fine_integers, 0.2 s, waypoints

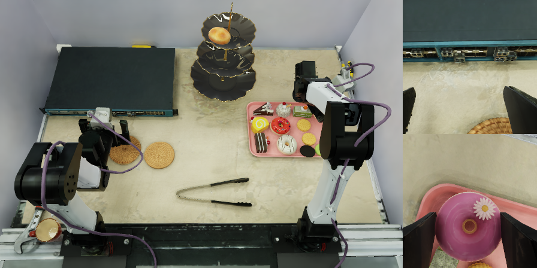R 423 -437 56, 17 -81 -57, -96 -25 7, 63. L 369 299 53, 97 -2 -23, -2 -100 -3, 88. Camera -147 16 954, 47 -2 -88, -2 -100 1
42278,-43720,5604,18790,-13945,9245,6283,36948,29930,5324,-24572,618,-19385,8780

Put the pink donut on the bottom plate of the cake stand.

42696,-43732,8002,18598,-14160,9829,6186,36952,29930,5330,-24559,618,-19400,8780
